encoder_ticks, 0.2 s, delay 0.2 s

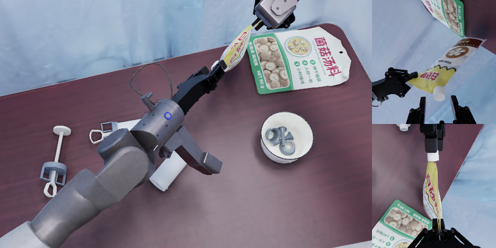R joints 111 35 -128 -61 37 -24 61, 570 -192 226, 16 39 -91, 80 49 35, 1. L joints -42 34 64 -102 79 -5 -18, 502 -75 205, 63 -73 -24, 37 57 -74, 42. Camera 105 85 846, 42 -11 -90, -26 -97 0
3316,2444,597,1358,2472,1780,2744,1,1573,2437,2771,883,2944,1993,1842,42

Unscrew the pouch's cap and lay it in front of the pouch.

3316,2444,597,1358,2472,1780,2744,0,1572,2401,2780,925,2956,2000,1854,37
